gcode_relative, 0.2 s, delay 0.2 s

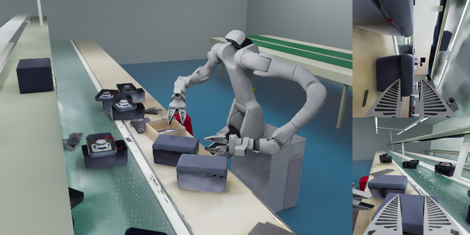R 377 53 206, 40 85 -33, 91 -42 0, 59. L 254 198 121, 85 -53 -5, 4 -3 100, 47. Camera 978 1680 869, -33 -88 -34, -94 35 0

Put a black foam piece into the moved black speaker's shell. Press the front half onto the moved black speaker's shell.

M2
